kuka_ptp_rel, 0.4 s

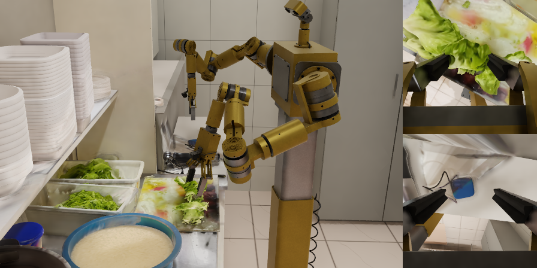R joints -54 34 89 -113 74 136 44, 364 -462 89, -1 1 -100, 0 -100 -1, 91. L joints 21 63 -25 -117 -62 121 -114, 429 338 78, 29 12 -95, 39 -92 1, 71. Camera 556 1836 842, -10 -93 -34, -99 10 0

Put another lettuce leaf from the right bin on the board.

L: PTP_REL {A1 -3.47, A2 2.39, A3 -4.37, A4 0.51, A5 -4.71, A6 5.42, A7 -0.94}
L: GRIP(72.0)
